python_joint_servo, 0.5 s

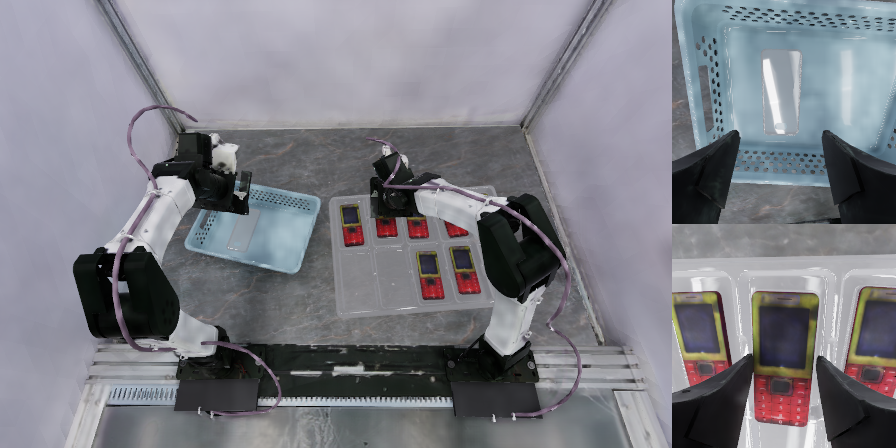R joints 32 110 75 -23 11 26, 388 -91 55, 53 10 -84, 6 -100 -8, 56. L joints 1 89 70 -43 5 11, 351 310 137, 48 -9 -87, -18 -98 0, 80. Camera -111 18 857, 50 3 -87, 1 -100 -3
right.servo_j([0.553, 1.921, 1.302, -0.408, 0.186, 0.454])
right.gripper.move(0.056)
left.servo_j([0.018, 1.545, 1.229, -0.756, 0.095, 0.194])
left.gripper.move(0.080)

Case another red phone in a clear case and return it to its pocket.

right.servo_j([0.551, 1.955, 1.248, -0.313, 0.186, 0.452])
right.gripper.move(0.046)
